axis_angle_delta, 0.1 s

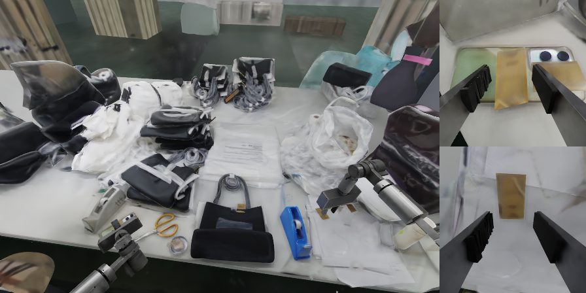R 590 -528 50, 0 0 -100, 24 -97 0, 46. L 518 465 19, 51 46 -73, 67 -74 1, 48. Base. Camera 60 -2 966, 73 0 -68, 0 -100 0

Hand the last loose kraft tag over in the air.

right position: 0.0 0.1 -1.9; gripper: 4.5
left position: 0.0 0.1 0.4; gripper: 5.2
base: 0.0 0.0 0.0
